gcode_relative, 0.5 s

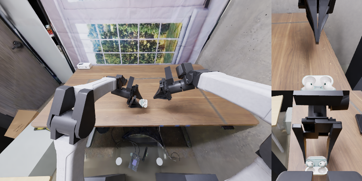R 397 -80 156, 14 86 -48, 99 -17 -1, 0. L 409 3 89, -17 -93 -32, -99 17 2, 58. Camera 87 37 547, 69 -1 -72, -2 -100 -1

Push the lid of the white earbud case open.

T1 G91 G1 X-1.7 Y-13.3 Z-3.3 A-0.2 B0.2 C0.0 S48.9
T2 G91 G1 X1.3 Y-0.3 Z-21.0 A0.2 B-0.5 C0.3 S17.5
